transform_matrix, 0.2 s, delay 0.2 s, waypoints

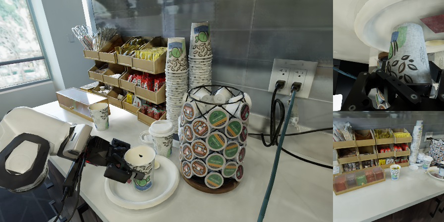R 429 -260 73, 36 -75 -56, 89 45 -2, 79. Camera 38 -473 453, 86 29 -42, 30 -95 -4
matrix: -0.264 0.893 0.364 0.429 0.490 0.449 -0.747 -0.260 -0.831 -0.019 -0.557 0.073; gripper: 0.079

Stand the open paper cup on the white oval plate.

matrix: -0.248 0.885 0.394 0.438 0.473 0.466 -0.748 -0.263 -0.845 0.001 -0.534 0.075; gripper: 0.080
